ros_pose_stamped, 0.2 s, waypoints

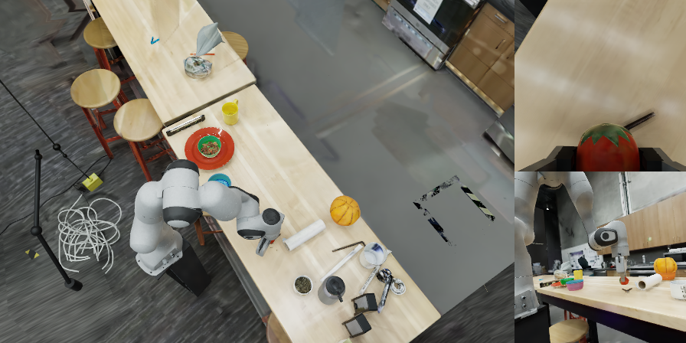R 308 -353 69, 0 0 -100, 97 23 0, 43. Camera -101 -624 1684, 35 29 -89, 64 -77 0
pose: {position: {x: 0.3075, y: -0.3529, z: 0.0694}, orientation: {x: 0.622, y: 0.783, z: 0.002, w: 0.001}}
gripper: {position: 0.0425}

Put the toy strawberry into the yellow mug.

pose: {position: {x: 0.3250, y: -0.3250, z: 0.0766}, orientation: {x: 0.623, y: 0.783, z: 0.002, w: 0.000}}
gripper: {position: 0.0387}
